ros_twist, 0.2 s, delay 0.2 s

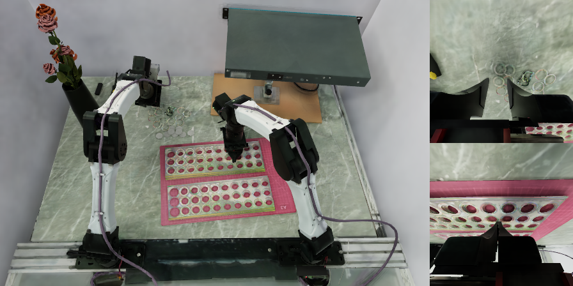R 331 -86 22, -1 -1 -100, 9 -100 1, 0. L 571 233 33, 53 -6 -85, -12 -99 -1, 44. Camera -170 6 949, 52 -2 -85, -2 -100 1

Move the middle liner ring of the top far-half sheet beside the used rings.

right_twist: {linear: {x: 0.000, y: 0.000, z: 0.000}, angular: {x: 0.00, y: 0.00, z: 0.00}}
right_gripper: {position: 0.000}
left_twist: {linear: {x: -0.102, y: -0.024, z: 0.024}, angular: {x: 0.06, y: 0.25, z: -0.06}}
left_gripper: {position: 0.045}
